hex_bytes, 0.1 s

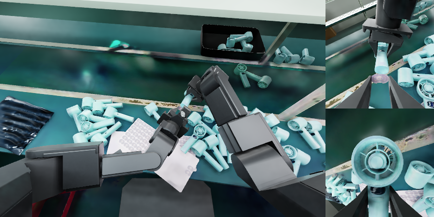R 122 537 372, -38 91 15, 75 40 -53, 31. L 69 491 273, 42 32 85, 81 28 -51, 27. Base. Camera 674, 0 87 50, 100 0 0

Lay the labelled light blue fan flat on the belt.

8197B87D98CF8427EFFFF7F680381F800800800C37800800800
